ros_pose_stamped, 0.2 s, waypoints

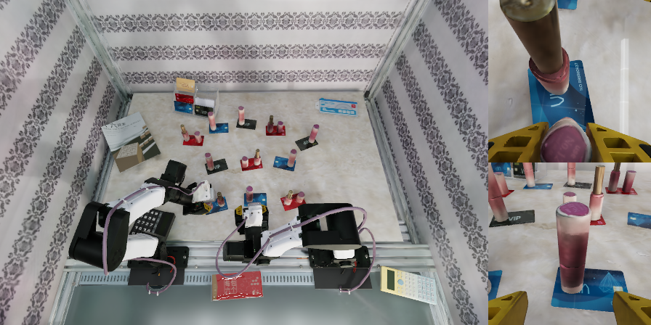R 156 -8 59, 96 9 -27, 9 -100 0, 57. L 179 145 36, 4 -65 -76, -100 -9 1, 24. Camera -174 0 957, 50 1 -87, 0 -100 -2
right_pose: {position: {x: 0.1557, y: -0.0077, z: 0.0594}, orientation: {x: -0.796, y: -0.037, z: -0.603, w: 0.029}}
right_gripper: {position: 0.0573}
left_pose: {position: {x: 0.1789, y: 0.1453, z: 0.0356}, orientation: {x: 0.693, y: -0.633, z: 0.250, w: 0.238}}
left_gripper: {position: 0.0237}

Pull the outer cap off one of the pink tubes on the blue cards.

right_pose: {position: {x: 0.1555, y: -0.0091, z: 0.0589}, orientation: {x: -0.797, y: -0.040, z: -0.603, w: 0.024}}
left_pose: {position: {x: 0.1788, y: 0.1472, z: 0.0337}, orientation: {x: 0.695, y: -0.633, z: 0.246, w: 0.234}}
left_gripper: {position: 0.0000}
